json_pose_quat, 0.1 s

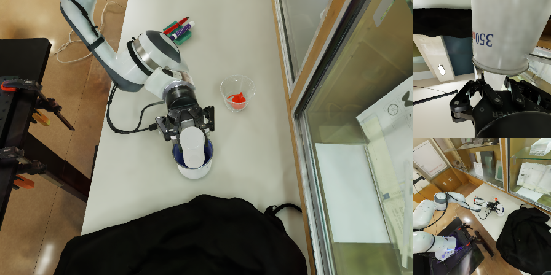R 625 -136 152, 17 -95 26, 98 17 0, 51. Camera 643 -399 697, 2 45 -89, 100 -6 -1
{"arm": {"position": [0.625, -0.136, 0.152], "rotation": [0.608, 0.390, 0.467, -0.511], "gripper": 0.051}}

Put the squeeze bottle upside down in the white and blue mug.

{"arm": {"position": [0.624, -0.136, 0.154], "rotation": [0.607, 0.390, 0.468, -0.511], "gripper": 0.088}}
